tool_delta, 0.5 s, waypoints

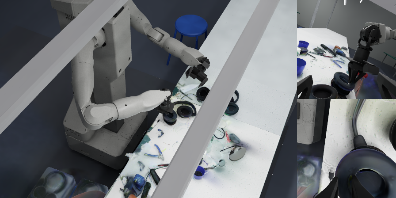R 99 1749 1400, 3 98 21, 96 4 -28, 17. L 273 1626 1544, -40 -17 -90, -80 -42 43, 89. Base. Camera 1813, 0 76 65, 100 0 0

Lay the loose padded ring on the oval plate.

R500499504500500500496 L500500500500500500501 B500500500
